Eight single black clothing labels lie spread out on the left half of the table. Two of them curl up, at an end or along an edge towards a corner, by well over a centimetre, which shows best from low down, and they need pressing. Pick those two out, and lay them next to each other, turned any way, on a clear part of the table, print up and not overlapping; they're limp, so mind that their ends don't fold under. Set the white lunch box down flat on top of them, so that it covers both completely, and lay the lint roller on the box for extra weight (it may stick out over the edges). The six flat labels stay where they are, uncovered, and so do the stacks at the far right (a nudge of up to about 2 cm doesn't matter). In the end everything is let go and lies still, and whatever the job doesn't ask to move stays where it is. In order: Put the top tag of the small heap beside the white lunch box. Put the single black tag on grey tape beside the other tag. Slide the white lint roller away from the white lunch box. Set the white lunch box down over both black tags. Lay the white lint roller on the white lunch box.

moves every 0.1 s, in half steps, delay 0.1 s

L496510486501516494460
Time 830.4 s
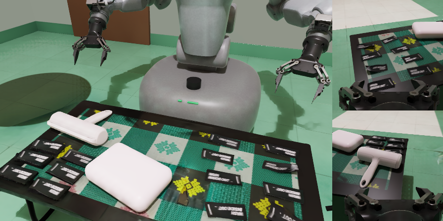C533 R427588462491560420401501512097e491548592 L587587402454561436419500559096e626551537

L489518471504530488460
L490524462505536485467
L489524464503536486487e607476396
L492526465503536486500e599466392
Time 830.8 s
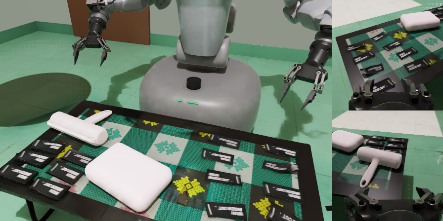C533 R427588462491560420401501512097e491548592 L584590395445566449436506576054e641549522

L493528467505536485500
L491526463505536485500
L492526462505536485500
L492526462505536485500
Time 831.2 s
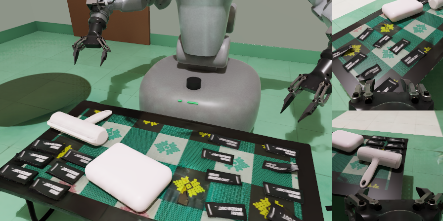C533 R427588462491560420401501512097e491548592 L582594389442573464456508589054e655543502

L494526464505536485500
L494526464505536485500e535440376
L494526464505536485500e524434373
L495528463504536483500
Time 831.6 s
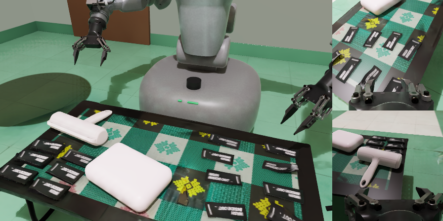C533 R427588462491560420401501512097e491548592 L579599382442579482482509598054e662534477

L496528464504536483500
L498526463505534485500
L497526462505534485500
L497516473504520491500
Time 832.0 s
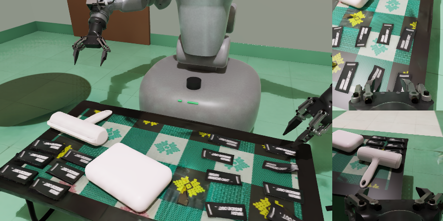C533 R427588462491560420401501512097e491548592 L578604375450587501513507599054e659527454

L493512478503516493500
L496514479504522491500e468510447
L489512476502522492500e467502445
L499510484501512494500
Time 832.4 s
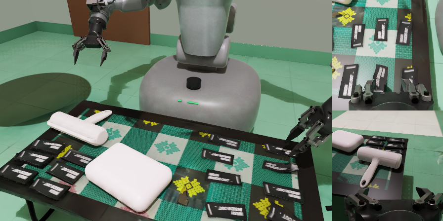C533 R427588462491560420401501512097e491548592 L577607370456589509527504596054e653532444

L496510490502510496500
L498508489502510496500
L492506488501510497500e488486470
L497506488500510496500e492476469
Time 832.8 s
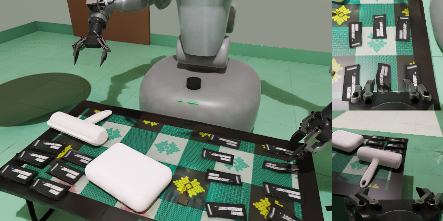C533 R427588462491560420401501512097e491548592 L576608369458590513533502594054e649533438

L502508489501510494500
L501506490502510496500
L496508490502508496500
L498504494e495484484
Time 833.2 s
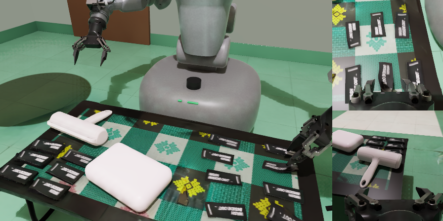C533 R427588462491560420401501512097e491548592 L576609367462591516540500592054e647531434

Le504480491
L506500498
hold
hold
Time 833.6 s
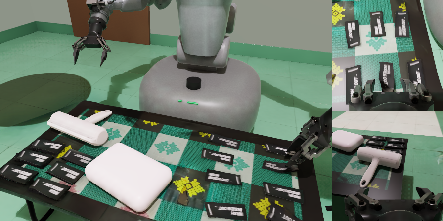C533 R427588462491560420401501512097e491548592 L575610366463591517541500591054e646529432

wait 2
L486512504
L473524510
L470532517
L476534515e497496495
L488528508e500488493
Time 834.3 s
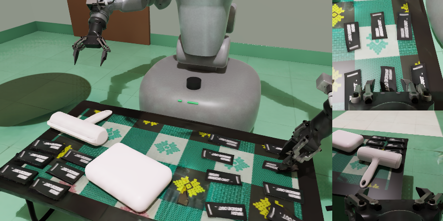C533 R427588462491560420401501512097e491548592 L571614368463591517541500591054e645530431

L499520503
L504514500
L500510500
L499510503e502488496
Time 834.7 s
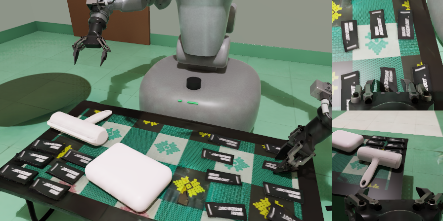C533 R427588462491560420401501512097e491548592 L570617368463591517541500591054e644529430

L499512503e504486495
L506506501500500500472
L504502500500500500472
L504502502499500498480
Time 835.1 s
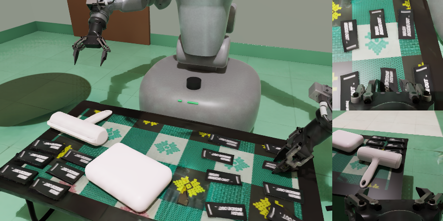C533 R427588462491560420401501512097e491548592 L570619368462591517541500591040e645528429

L501504502500500500491
L501504502500500500491
L502504503502500499491
L502492503
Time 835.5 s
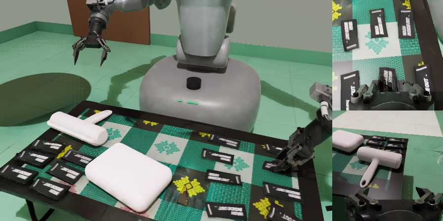C533 R427588462491560420401501512097e491548592 L570619368462591516541501591035e645527430

L502482503
L499472498
L497466495
L497476495e508482497
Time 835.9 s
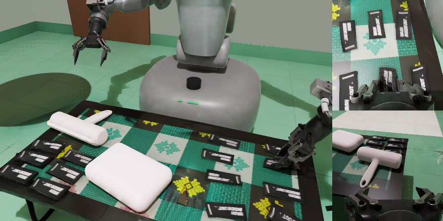C533 R427588462491560420401501512097e491548592 L570615369463591517541499591035e645526429

L498488497e505484497
hold
hold
L497496495
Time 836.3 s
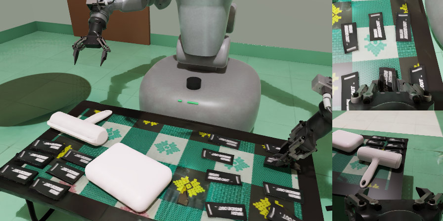C533 R427588462491560420401501512097e491548592 L570614369463591517541499591035e646524429

L498496497
hold
hold
hold
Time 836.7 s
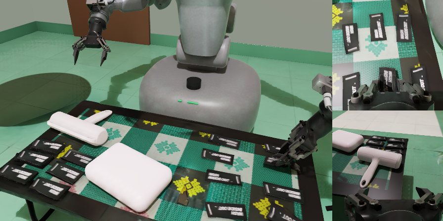C533 R427588462491560420401501512097e491548592 L570614369463591517541500591035e646524429

hold
L469472510
L439444523
L422454531
L424480529498500501490
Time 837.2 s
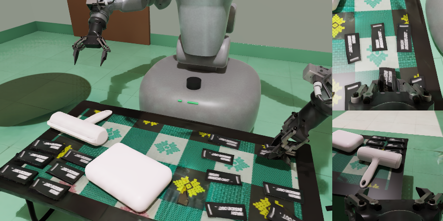C533 R427588462491560420401501512097e491548592 L561607372463591516540500592035e645524428

L429498531
L431500530
L431500530e478504481
L431500530e477502479
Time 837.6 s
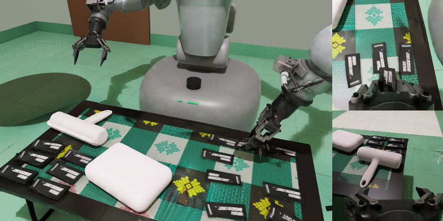C533 R427588462491560420401501512097e491548592 L548606377463591516539500592035e641526425

L431502530
L429502531
L433500529
L433500529
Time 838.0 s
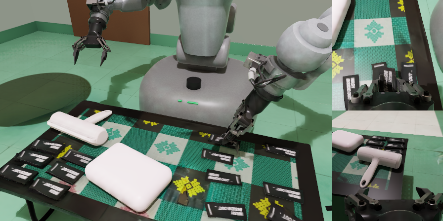C533 R427588462491560420401501512097e491548592 L534607383463592516540500592035e636529421

L430502528500500500490
L430502528
L433510529
L435516527e462514481
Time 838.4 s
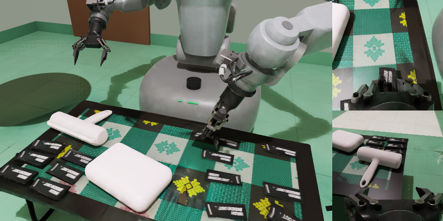C533 R427588462491560420401501512097e491548592 L521608388463592516539500592035e628532418

L448516526e469508484
L450514522
L444516524
L437518528
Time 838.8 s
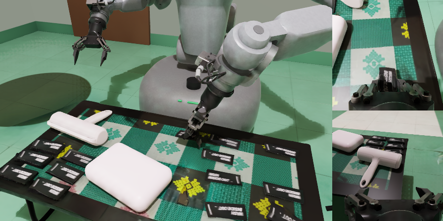C533 R427588462491560420401501512097e491548592 L511610392463592516539500592035e622535415

L445518525
L466514517
L474514514
L474516512
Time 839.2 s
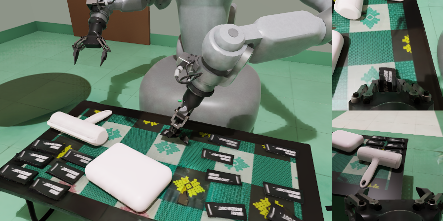C533 R427588462491560420401501512097e491548592 L501613396463592515539500592035e614538414

L470514517
L481512512
L487512509
L486510504
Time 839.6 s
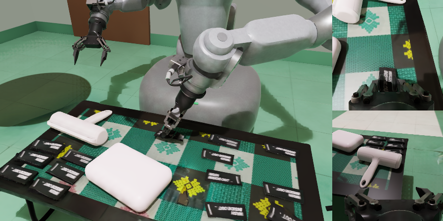C533 R427588462491560420401501512097e491548592 L497615398463591516540500592035e611539413

L487508506e493474481
L490508504e494474483
L496508500
L494508502
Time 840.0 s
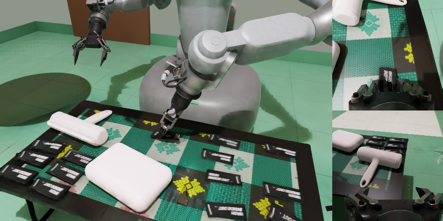C533 R427588462491560420401501512097e491548592 L495617399463592516540500592035e609536410

L489506505
L493506504500498500514
L498504501500498500510
L503502498500500500507
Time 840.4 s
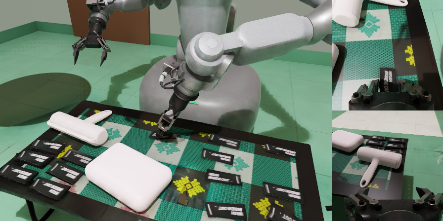C533 R427588462491560420401501512097e491548592 L493617400462591516539500592043e608535409

hold
hold
hold
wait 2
L512470490500500500513
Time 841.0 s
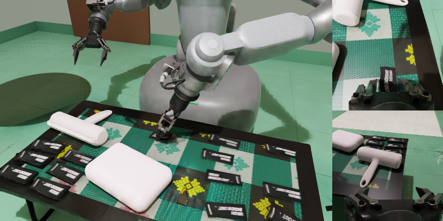C533 R427588462491560420401501512097e491548592 L493617400462591516539500592044e609533409

L525436477500502500513
L538446455498502501509
L542478447
L550502449499502498500
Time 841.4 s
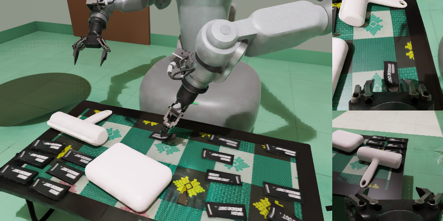C533 R427588462491560420401501512097e491548592 L500609393462591517540500591056e613528408

L551500446
L551498446500502500500
L551500446
L552500443499502498500
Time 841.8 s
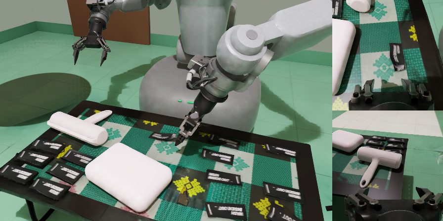C533 R427588462491560420401501512097e491548592 L509609384463591518542500591056e618525409

L553500445
L553500445500502500500
L553500445
L552500443499502498500
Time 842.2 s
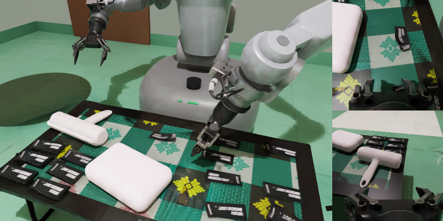C533 R427588462491560420401501512097e491548592 L520609373463591519544500590056e621522409

L553500445
L551500446498502501500
L554500444
L553500445
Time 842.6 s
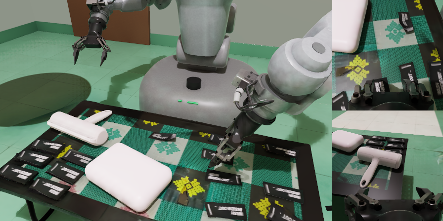C533 R427588462491560420401501512097e491548592 L531610363463591519546500589056e622521409

L552498443499500498500
L553498442499502498500
L550496444
L549498447500502500500
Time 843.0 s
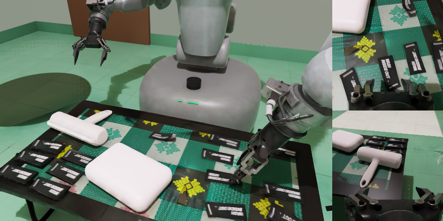C533 R427588462491560420401501512097e491548592 L540609354464591519547500588056e621519408

L550498444
L550500444500502500500e473482484
L550498444e469482482
L554500444
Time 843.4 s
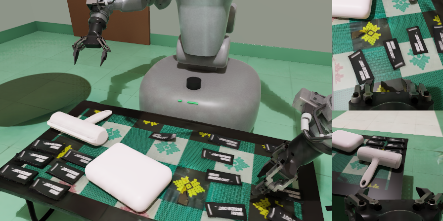C533 R427588462491560420401501512097e491548592 L551609342464591521550500587056e616518405

L549500450499500498500
L532500468
L523498473
L522500474
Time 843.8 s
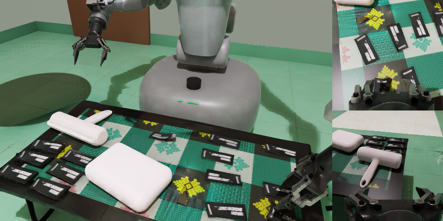C533 R427588462491560420401501512097e491548592 L558609336465591520550500587056e610517403

L522498474500502500500
L519498478e461490487
L513498480
L518500484
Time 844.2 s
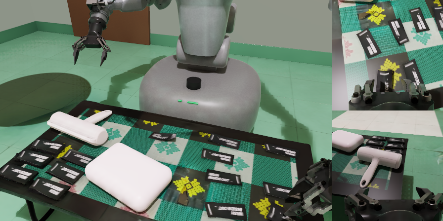C533 R427588462491560420401501512097e491548592 L562609331465591521551500586056e602516401

L511500488
L508498490
L505498490
L507496488
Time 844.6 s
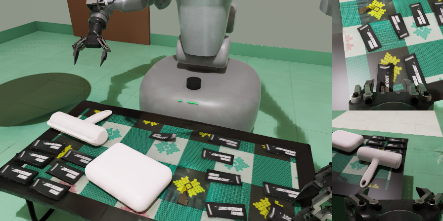C533 R427588462491560420401501512097e491548592 L564609330465591521551500586056e598516400

L505498490
L506498494
L502500499
hold
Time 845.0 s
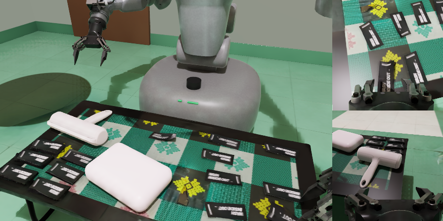C533 R427588462491560420401501512097e491548592 L566609328465591520551501586056e594516399

hold
hold
L496498498
hold
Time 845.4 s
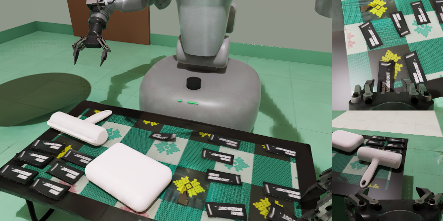C533 R427588462491560420401501512097e491548592 L565609328465591520551500586056e594516399

hold
hold
hold
L487514506
L473528513
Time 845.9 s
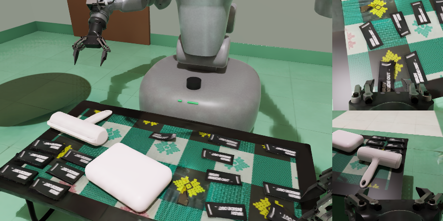C533 R427588462491560420401501512097e491548592 L565609328465592520551501586056e593516399

L470540517e515512505
L479540516e508514505
L491532508e495514503
L495524503e487512501
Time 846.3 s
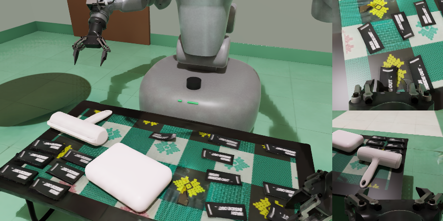C533 R427588462491560420401501512097e491548592 L560616331465591521552500586056e591519400

L503516501e489510502
L507514500e494508502
L503512501e496506500
L500510500e494506502
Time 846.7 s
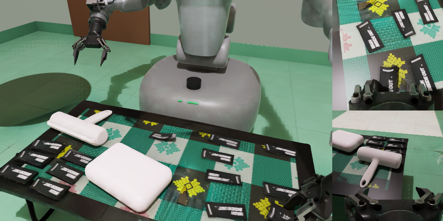C533 R427588462491560420401501512097e491548592 L560619330465591520551500586056e587521400

L500508500500500500469e501502502
L501506502500500500469
L503506505502502499478
L503506505502502499489
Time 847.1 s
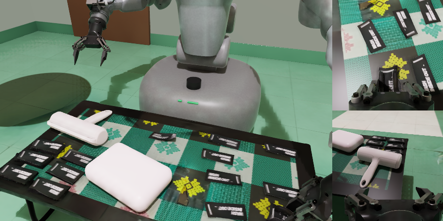C533 R427588462491560420401501512097e491548592 L560619330465591520551501586037e586522400

L502506503502500499489
L502506503502500499489
L502496503e521494499
L502484503e557478497
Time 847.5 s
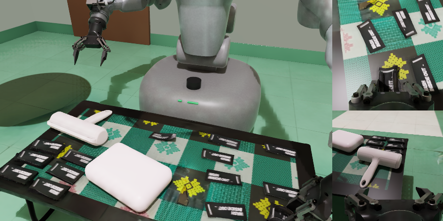C533 R427588462491560420401501512097e491548592 L560619330465592520551501586037e588521400

L499476503
L496468498e553472497
L493478500
L493490497
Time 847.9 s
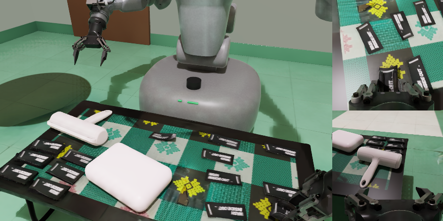C533 R427588462491560420401501512097e491548592 L560615331466592521551500586037e595518400

L496496498
L498496497
L498496497
L500496496
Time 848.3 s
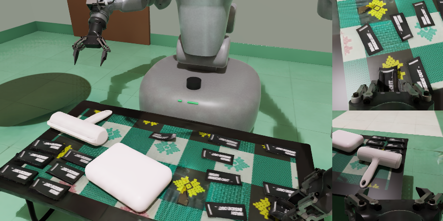C533 R427588462491560420401501512097e491548592 L561615331466592521551500586037e596517400

L496496498
L494498499
L497498499
hold
hold
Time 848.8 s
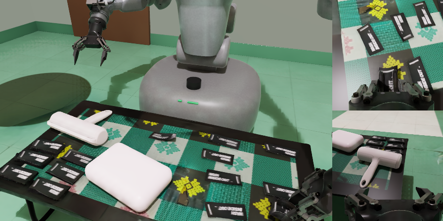C533 R427588462491560420401501512097e491548592 L560614331465592521552500586037e596517400

hold
hold
L479472523500496500490
L455444545500494500490
L438454566e599450518
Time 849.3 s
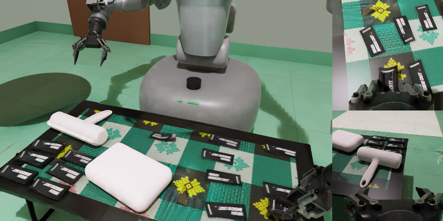C533 R427588462491560420401501512097e491548592 L559611332465592519547500588037e602514401

L426486573501504502490
L443506570
L453502561500498500490
L448502559
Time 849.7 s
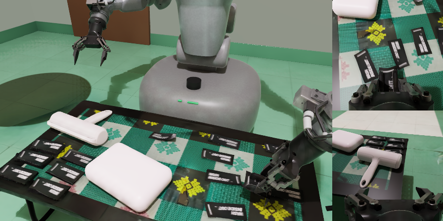C533 R427588462491560420401501512097e491548592 L545607344463591518545501589037e616508404

L449504561502500499490
L449502558502498499490
L449502558
L449502558500498500490
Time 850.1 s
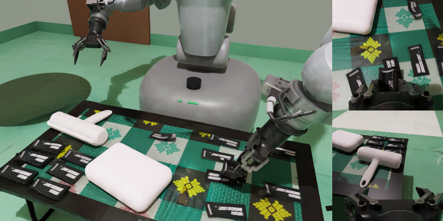C533 R427588462491560420401501512097e491548592 L535607355463592517543501590037e620508405

L448502559
L450502560502498499490
L450504560502496499490
L448506559e499524503
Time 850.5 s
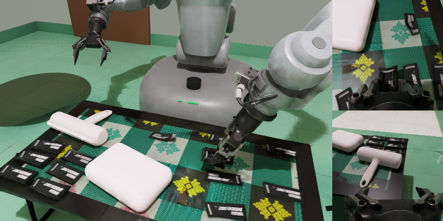C533 R427588462491560420401501512097e491548592 L525607365463592515540501592037e620508405

L446506560501498502490e495528503
L442504558
L440508550
L436514545500500500490
